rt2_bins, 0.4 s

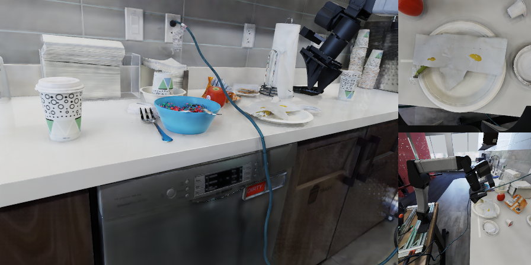R 409 -26 120, 43 11 -90, -21 -95 -21, 55. Camera 133 801 234, 63 -70 -35, -72 -69 8

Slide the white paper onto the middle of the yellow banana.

0 124 136 128 117 131 130 61
